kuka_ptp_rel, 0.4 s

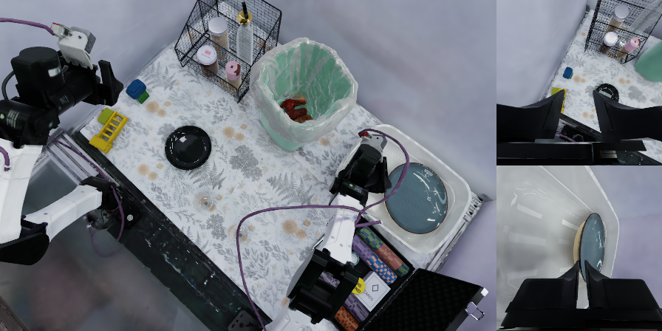R joints 13 133 100 -9 36 -35, 581 -292 81, 72 -44 -54, 18 -63 75, 11. L joints 24 56 72 -51 1 -1, 247 411 301, 75 33 -57, 40 -91 1, 59. Camera 188 -95 963, 18 16 -97, 66 -75 0

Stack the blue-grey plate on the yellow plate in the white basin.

R: PTP_REL {A1 0.02, A2 0.15, A3 0.33, A4 -0.20, A5 0.34, A6 0.20}
R: GRIP(11.1)
L: GRIP(59.4)
